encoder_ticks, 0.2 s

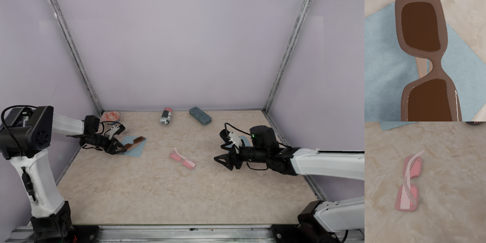R joints 33 72 28 12 -21 -13, 263 -153 138, 46 74 -49, 85 -53 0, 68. L joints 5 112 62 -21 40 41, 393 321 31, 28 -61 -74, -73 -63 25, 55. Camera -169 -4 667, 77 1 -64, 0 -100 -2
2429,2868,2371,2186,1808,1901,68,2100,3325,2748,1810,2498,2520,55

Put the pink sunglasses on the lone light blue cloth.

2279,2900,2432,2086,1543,1726,68,2112,3235,2780,1700,2503,2563,56
